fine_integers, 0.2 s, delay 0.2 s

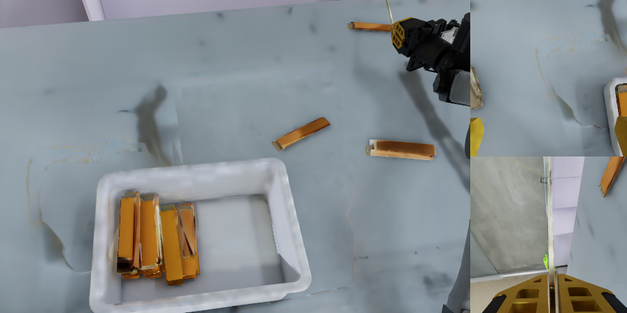R 664 -372 117, 88 46 -12, -13 -1 -99, 3. L 271 349 305, 47 -1 -88, -1 -100 0, 93. Camera -115 -2 703, 60 -2 -80, -2 -100 1
66424,-37166,11675,-14712,9420,-7683,274,27056,34950,30454,30424,-201,7523,9300

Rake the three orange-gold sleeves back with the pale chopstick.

68100,-37228,7530,-15180,11076,-6303,0,27042,34942,30455,30421,-204,7520,9300
